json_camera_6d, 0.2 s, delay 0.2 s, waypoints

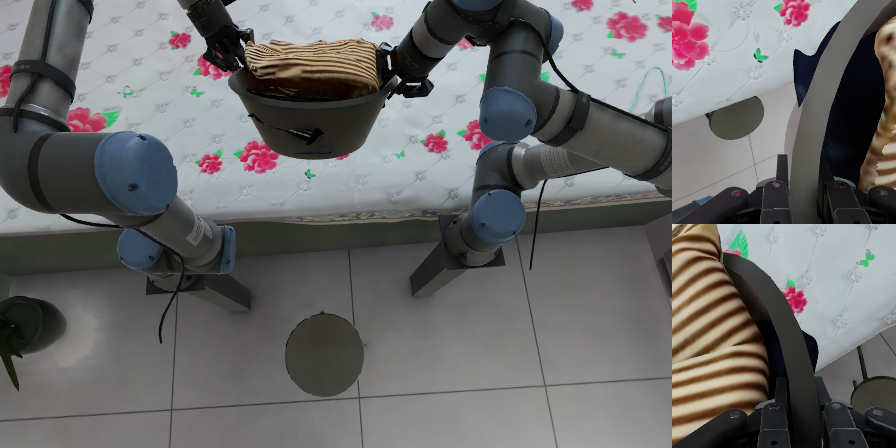R 109 -282 843, -31 18 93, 78 62 14, 19. L -200 -337 916, 45 67 60, 87 -18 -45, 19. Camera 1106, -1 -32 -95
{"right": {"position": [0.109, -0.282, 0.843], "rotation": [0.551, -0.767, 0.329, 0.776, 0.616, 0.135], "gripper": 0.019}, "left": {"position": [-0.200, -0.337, 0.916], "rotation": [0.196, -0.723, 0.663, 0.873, -0.179, -0.453], "gripper": 0.019}}

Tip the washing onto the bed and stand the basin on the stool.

{"right": {"position": [0.106, -0.297, 0.844], "rotation": [0.550, -0.743, 0.381, 0.770, 0.628, 0.113], "gripper": 0.000}, "left": {"position": [-0.197, -0.345, 0.922], "rotation": [0.200, -0.684, 0.701, 0.869, -0.206, -0.449], "gripper": 0.000}}
